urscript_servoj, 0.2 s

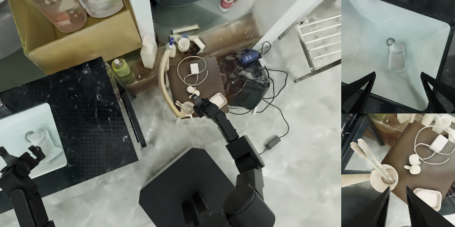R joints -2 27 -5 -74 -24 18 50, 398 -398 -302, 48 6 -88, 12 -99 0, 35. L joints 75 -40 -66 63 71 21 -68, 647 350 44, 48 1 -88, 3 -100 1, 99. Camera 339 -147 930, 9 -8 -99, -62 -78 0
servoj([-0.0289, 0.4751, -0.0809, -1.2860, -0.4166, 0.3160, 0.8740]) # right
rq_move(165) # right
servoj([1.3019, -0.7019, -1.1552, 1.1062, 1.2452, 0.3676, -1.1908]) # left
rq_move(3) # left

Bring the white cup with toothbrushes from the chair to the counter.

servoj([-0.0463, 0.4689, -0.0699, -1.2517, -0.4086, 0.3204, 0.8594]) # right
servoj([1.2983, -0.7072, -1.1535, 1.1147, 1.2426, 0.3707, -1.1824]) # left
rq_move(0) # left
